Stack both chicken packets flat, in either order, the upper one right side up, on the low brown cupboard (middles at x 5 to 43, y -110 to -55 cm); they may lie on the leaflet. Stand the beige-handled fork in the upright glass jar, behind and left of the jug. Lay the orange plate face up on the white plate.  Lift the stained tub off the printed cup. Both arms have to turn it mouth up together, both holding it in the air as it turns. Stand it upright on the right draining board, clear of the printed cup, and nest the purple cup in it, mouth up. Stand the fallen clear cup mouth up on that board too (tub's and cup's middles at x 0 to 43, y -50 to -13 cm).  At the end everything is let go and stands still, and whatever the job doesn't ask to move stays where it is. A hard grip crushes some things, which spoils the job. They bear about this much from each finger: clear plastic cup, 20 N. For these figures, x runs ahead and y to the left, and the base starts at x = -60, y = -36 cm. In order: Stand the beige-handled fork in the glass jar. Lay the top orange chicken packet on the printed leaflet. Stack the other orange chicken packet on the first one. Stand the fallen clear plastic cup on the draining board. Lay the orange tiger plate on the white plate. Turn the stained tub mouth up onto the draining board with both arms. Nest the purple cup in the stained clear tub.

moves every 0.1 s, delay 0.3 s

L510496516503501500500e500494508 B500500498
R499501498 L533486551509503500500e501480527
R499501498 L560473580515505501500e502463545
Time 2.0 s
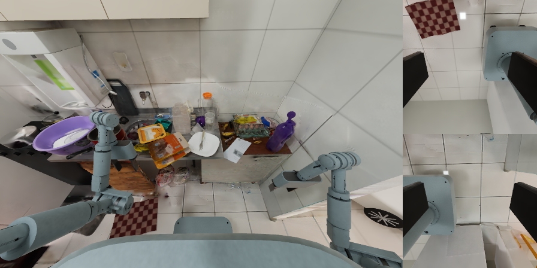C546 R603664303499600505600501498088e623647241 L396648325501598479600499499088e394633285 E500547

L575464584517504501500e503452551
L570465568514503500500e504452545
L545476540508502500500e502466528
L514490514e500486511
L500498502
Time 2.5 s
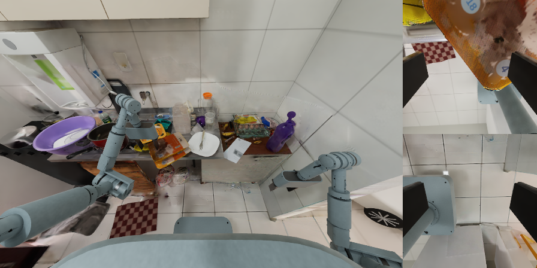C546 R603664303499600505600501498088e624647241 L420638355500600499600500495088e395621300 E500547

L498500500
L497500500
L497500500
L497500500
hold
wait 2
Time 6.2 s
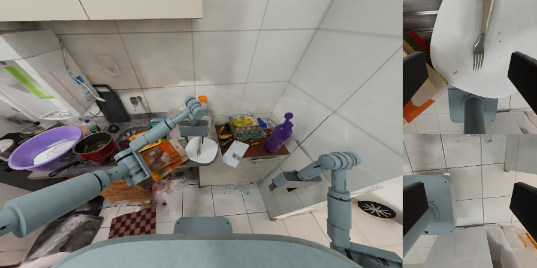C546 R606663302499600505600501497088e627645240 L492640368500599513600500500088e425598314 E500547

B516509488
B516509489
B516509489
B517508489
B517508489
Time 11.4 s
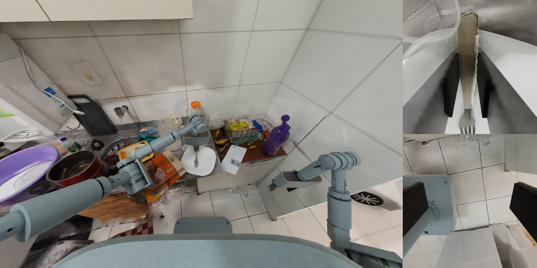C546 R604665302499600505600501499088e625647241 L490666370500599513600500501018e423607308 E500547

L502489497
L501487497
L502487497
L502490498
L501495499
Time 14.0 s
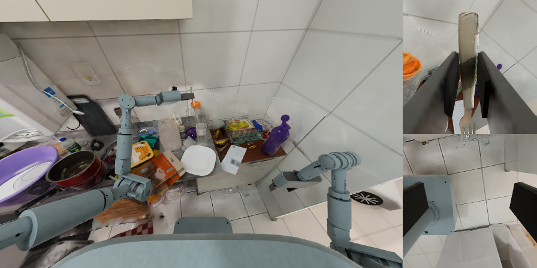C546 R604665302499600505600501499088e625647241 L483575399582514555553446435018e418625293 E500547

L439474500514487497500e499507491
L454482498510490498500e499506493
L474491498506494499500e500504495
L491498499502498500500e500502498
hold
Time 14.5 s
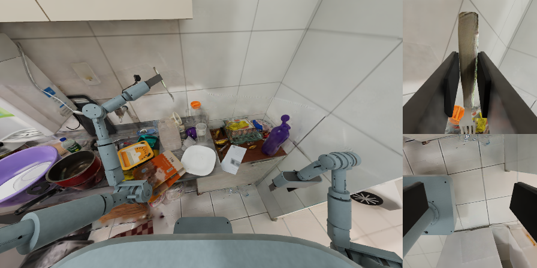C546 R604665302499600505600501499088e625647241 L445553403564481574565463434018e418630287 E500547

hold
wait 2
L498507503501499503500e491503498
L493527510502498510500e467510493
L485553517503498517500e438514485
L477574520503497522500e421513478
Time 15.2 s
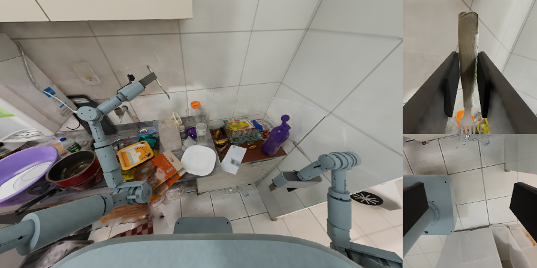C546 R604665302499600505600501499088e625647241 L440552403561478576568466435018e414631285 E500547

L470584518501497522500e419507474
L469577512499497519500e431500475
L477552505499498513500e456498483
L492521501499500505500e483498493
L498504500
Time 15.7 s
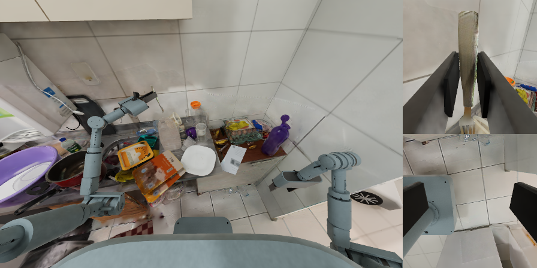C546 R604665302499600505600501499088e625647241 L430580411562493578577492437018e386636277 E500547

hold
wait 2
L500506500
L500512500
L500514500
L500514500
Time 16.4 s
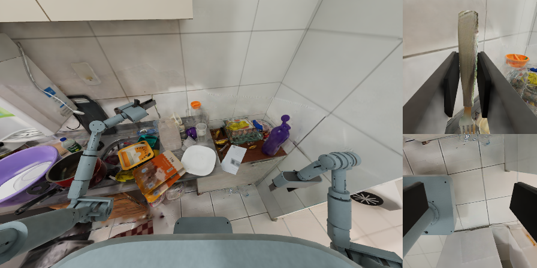C546 R604665302499600505600501499088e625647241 L424594412561501579579500439018e375635273 E500547

L500514500
L500514500
L500514500
L500514500
L501514500
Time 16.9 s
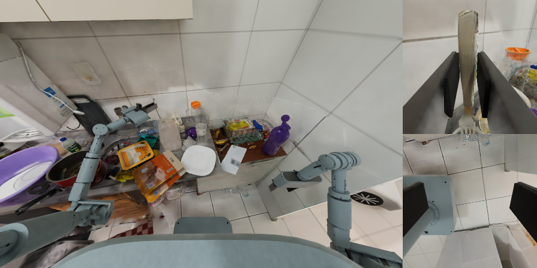C546 R604665302499600505600501499088e625647241 L425601412562501579579500438018e375637270 E500547

L500514500
L500513500
L500513500
L500513499
L500513500
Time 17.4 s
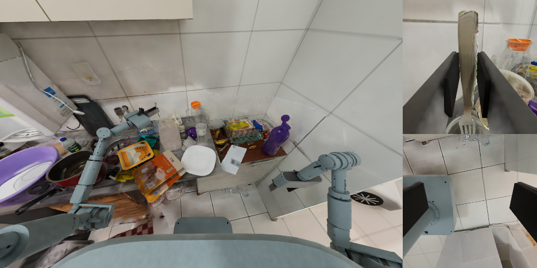C546 R604665302499600505600501499088e625647241 L425608412562501578578500438018e376638268 E500547

L500514500
L500514500
L500514500
L500512500
L500512500
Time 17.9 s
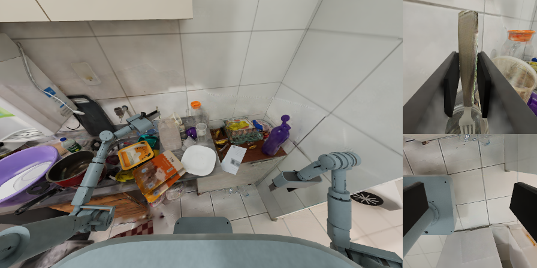C546 R604665302499600505600501499088e625647241 L425616412562501578578500438018e377640266 E500547

L500513500
L500514500
L500513500
L500513500
L500513500
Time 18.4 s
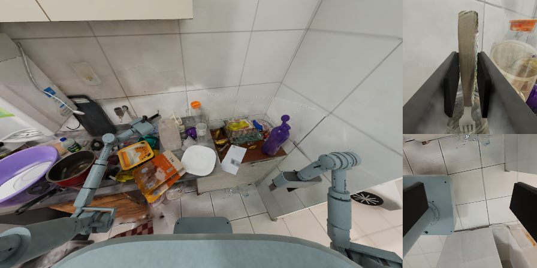C546 R604665302499600505600501499088e625647241 L425623412562501578578500438018e378641265 E500547

L500510500
L500508500
L500504500500500500522
L500501500500500500522
L500500500500500500507
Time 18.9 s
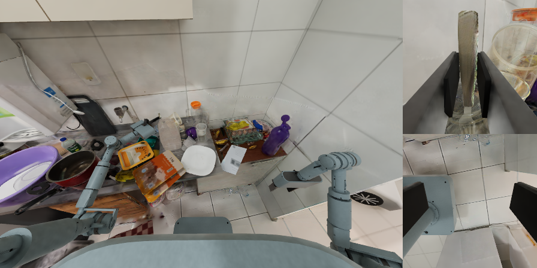C546 R604665302499600505600501499088e625647241 L425629412562501579579500438018e380642264 E500547

hold
hold
hold
L497498496500500500540
L495497493500500500540
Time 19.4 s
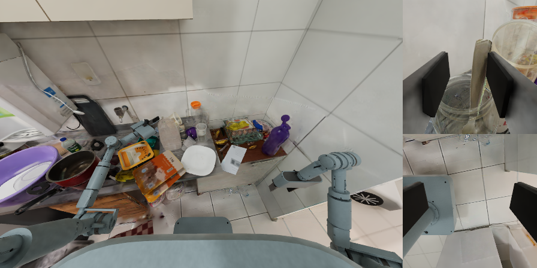C546 R604665302499600505600501499088e625647241 L425630412562501579579500438039e380642263 E500547

L495497493500500500530
L494497493500500500510
L495497494
L497499496
L496495496
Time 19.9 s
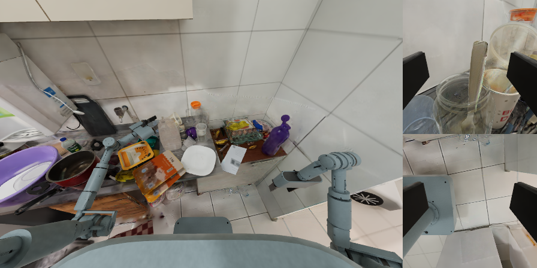C546 R604665302499600505600501499088e625647241 L424629409562501578578500438086e379643261 E500547

L495490495
L495488494
L496489494
L497491495
L498496498
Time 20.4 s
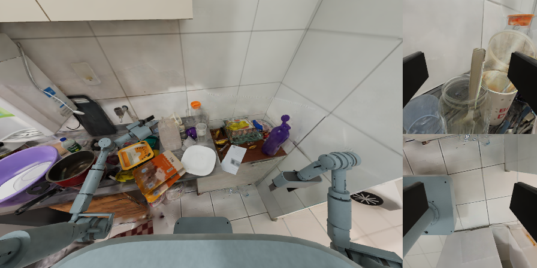C546 R604665302499600505600501499088e625647241 L421625407562501578578500438087e377643259 E500547

hold
hold
hold
R497502501501500501500e499501498
R487508503502498504500e496503491
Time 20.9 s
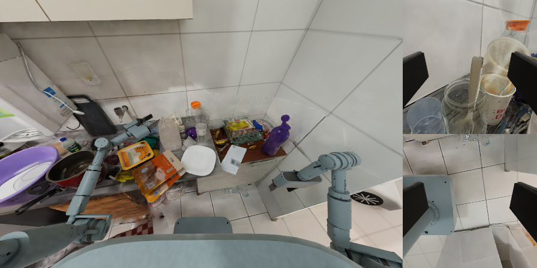C546 R604665302499600505600501499088e625647241 L420622405562501578578500438087e375643258 E500547

R474514504503496507500e491505484
R462518504505496511500e487506476
R450520503506496515500e484507467
R442520501506497517500e481506463
R437516499506499519500e480504459
R435511497506501521500e479501456
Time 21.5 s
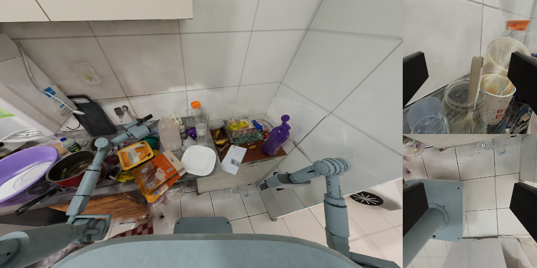C546 R591671305485598512599515505088e621649232 L420622405562501578578500438087e375643258 E500547

R437504496506503522500e478499455
R442499495505506521500e479496456
R450495496504508520500e480494459
R460493497503508518500e482493465
R471493498501507514500e485493472
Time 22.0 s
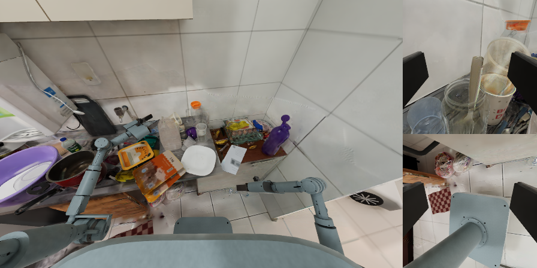C546 R557676307450582526586550508088e611651210 L420622405562501578578500438087e375643258 E500547

R480494498501506510500e489494480
R489496499501504506500e494496487
R497500498e498499496
hold
hold
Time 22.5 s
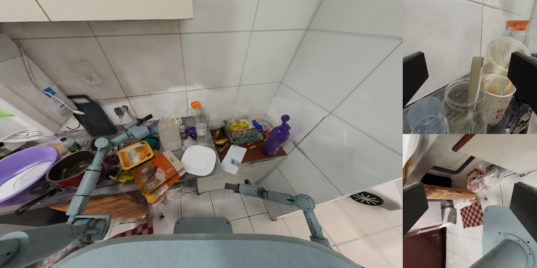C546 R540672307434565538571571501088e603648195 L420622405562501578578500438087e375643258 E500547

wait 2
R496499501e499501501
R485497502501500503500e496500500
R472493503503500508500e493499496
R460490503503501510500e489498494
R450487502503502512500e486498493
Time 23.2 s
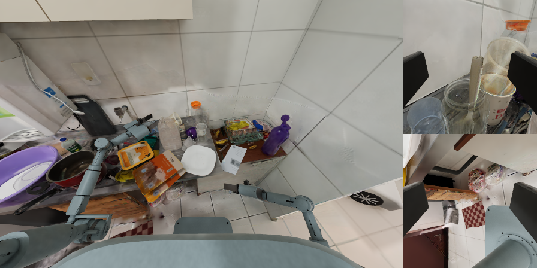C546 R537671306433563538569573500088e602647193 L420622405562501578578500438087e375643258 E500547

R443482501504503515500e484497491
R440480499503503516500e483496490
R439478497502504516500e481496490
R440475496502506516500e481495489
R443476493500507516500e482494489
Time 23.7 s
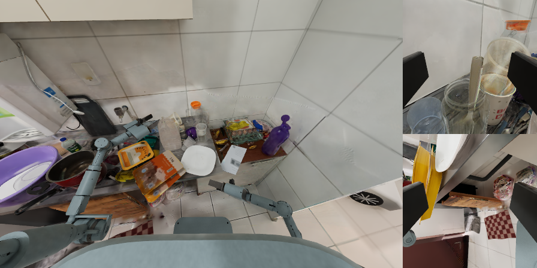C546 R512664309422543546550587504088e595646189 L420622405562501578578500438087e375643258 E500547

R447477491499507515500e481494489
R453479491498507514500e482494490
R459482490497507512500e484494491
R465485489497507510500e486494492
R471488489497506508500e488494493
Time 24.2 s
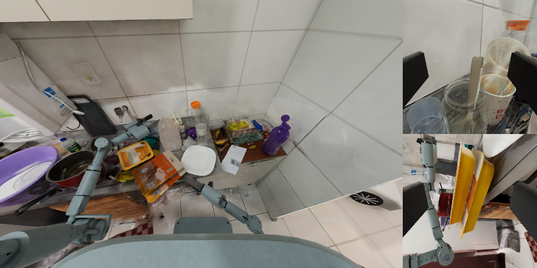C546 R482651307420518557522598500088e585643184 L420622405562501578578500438087e375643258 E500547

R477492490496505506500e490495494
R484494492497504505500e493497496
R491496495499502503500e496498498
R496499498e498499499
hold
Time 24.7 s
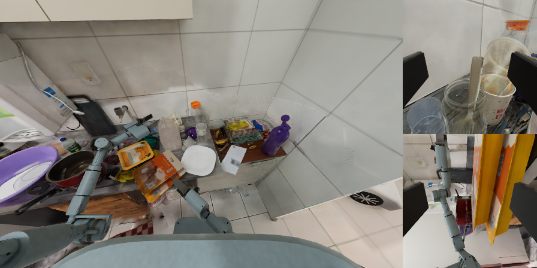C546 R467644302426509566506600493088e579641180 L420622405562501578578500438087e375643258 E500547

hold
hold
hold
R496502504500500500460
R492505508500500501460
R491504509501500502460
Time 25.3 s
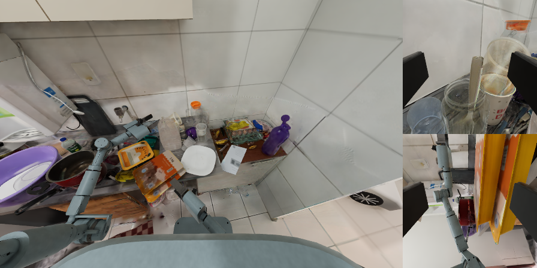C546 R465644301426508567504600492088e578641180 L420622405562501578578500438087e375643258 E500547

R493502505501500501477
R493504505500500500492
R492505507
R491505509e505510522
R491506509e506511525
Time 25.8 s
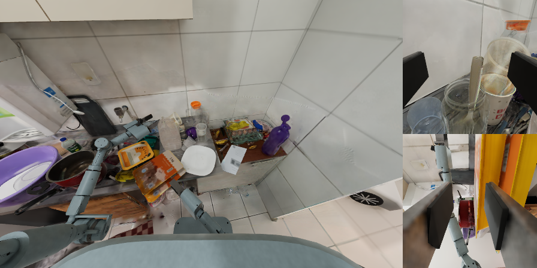C546 R462646304426507567502600492032e579645187 L420622405562501578578500438087e375643258 E500547

R493504506
R493503506
R491504508
R491503509
R491501509
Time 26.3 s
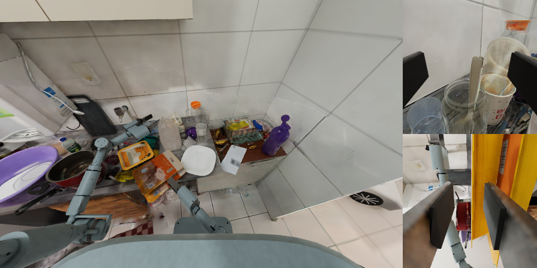C546 R457649308426507567502600492030e579648195 L420622405562501578578500438087e375643258 E500547

R490500509
R493500506e497503511
R498500502500500501470e501502507
R500500501501500500470
R499501500500499500488
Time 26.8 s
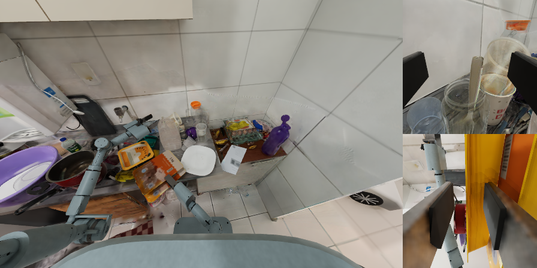C546 R453650312426507567502600492030e576649201 L420622405562501578578500438087e375643258 E500547

hold
hold
hold
R500494500
R500488500
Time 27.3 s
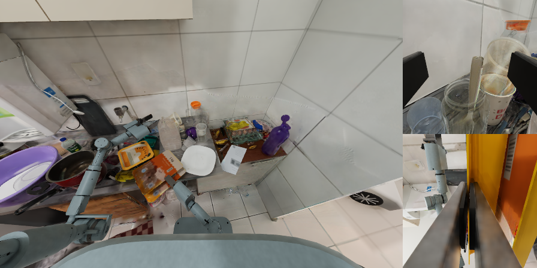C546 R452650313426506567501600492002e576649202 L420622405562501578578500438087e375643258 E500547

R501486500e475485474
R501486500e476485477
R500486501
R500485501
R501485501
R501487501
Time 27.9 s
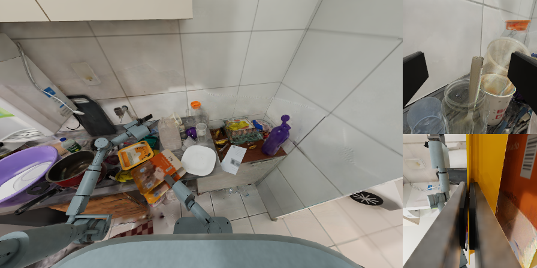C546 R452645312426507567503600492002e568644194 L420622405562501578578500438087e375643258 E500547

R500493501
R500497501e502502502
Re504503503
hold
hold
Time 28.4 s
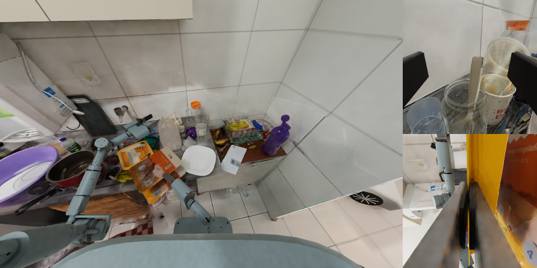C546 R452640313426507567502600492002e562640189 L420622405562501578578500438087e375643258 E500547

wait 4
R505500502e502501500
R519502509498500502499e506502500
R538502517497501504499e511504500
R556500524497501504499e516505499
R570496525498500505499e520506500
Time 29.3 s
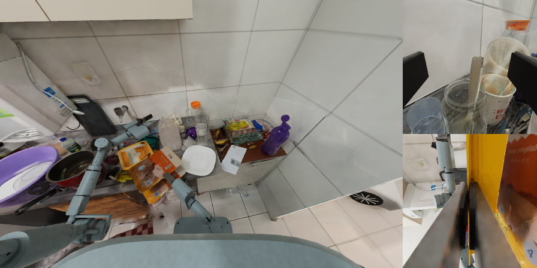C546 R454640313425507566502600491002e564641189 L420622405562501578578500438087e375643258 E500547

R583489523499500505499e524506499
R591479517502500504499e527506499
R593471508505499503499e530506499
R590464497506497501499e531505500
R583460487508495498499e532504501
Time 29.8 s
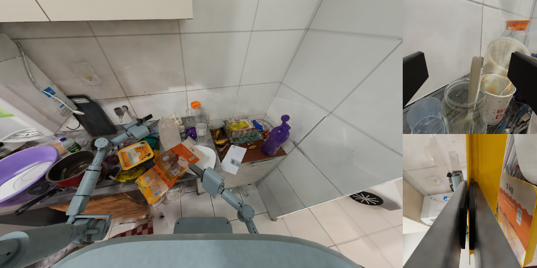C546 R490635325425502566492599488002e574644190 L420622405562501578578500438087e375643258 E500547

R572458477510494496499e531503501
R559462470510494494499e530501500
R545468468509494493499e527500499
R533475470507494493499e523500500
R522484476505496494499e517500500
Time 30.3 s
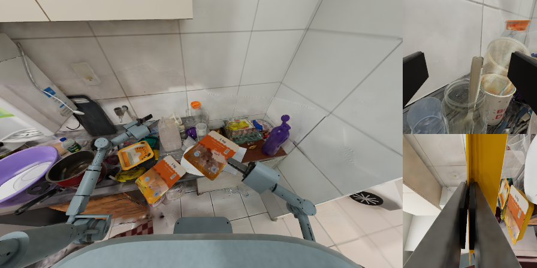C546 R532614318418494557494600502002e590646190 L420622405562501578578500438087e375643258 E500547

R512491486503498496499e510499500
R505497495e504500501
hold
hold
hold
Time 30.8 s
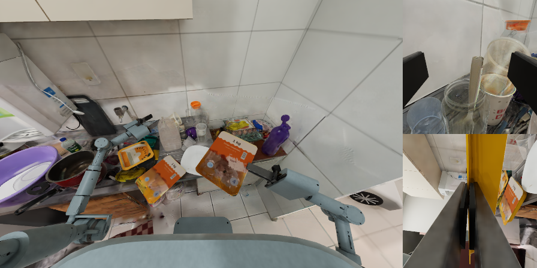C546 R545604305413497549503599511002e599646190 L420622405562501578578500438087e375643258 E500547

hold
R503503504e500501502
R510511514500502500499e499502506
R520521527500505501499e497503509
R528530537499508501499e495505513
R535540544499509501499e494506517
R539547548499510502499e493507522
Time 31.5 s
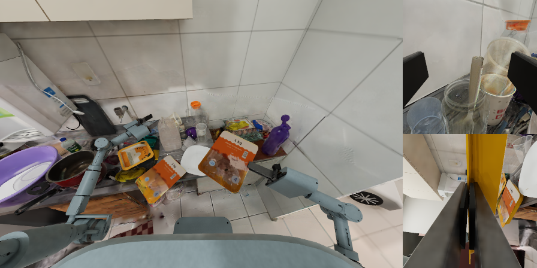C546 R549608309414497551503599511002e599646192 L420622405562501578578500438087e375643258 E500547

R541554549498511502499e492507523
R540559546498510502499e492507525
R538562542497510501499e492506526
R533562537497510501499e492505525
R526561531497509502499e492504524
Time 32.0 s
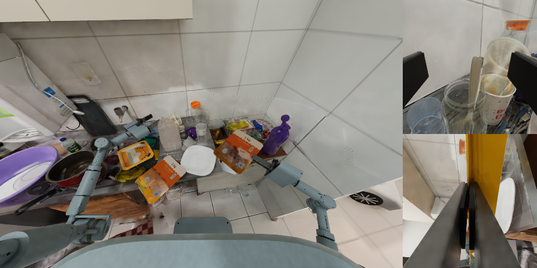C546 R569633334425497566503600509002e595649202 L420622405562501578578500438087e375643258 E500547

R518557525496507502499e493503523
R512549520497506502499e494502521
R507540515498504502499e495501517
R503530509498503501499e497501513
R502516505e498500506
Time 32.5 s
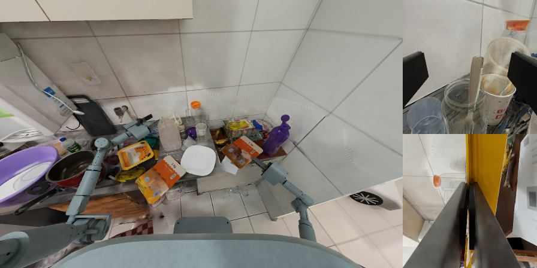C546 R584666352438500578502600502002e591652214 L420622405562501578579500438087e375643258 E500547

R500505502e499500503
hold
hold
hold
hold
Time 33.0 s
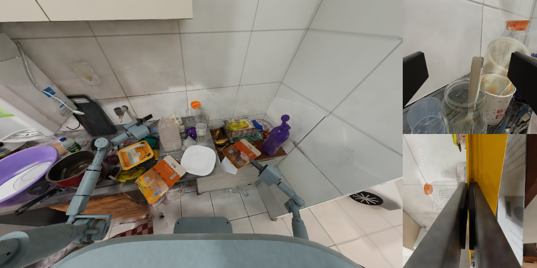C546 R585677355441501581501600500002e590652220 L420622405562501579579500438087e375643258 E500547

R500506500
R500512500
R500513500
R500513500
R500514500
R500510500
R500507501
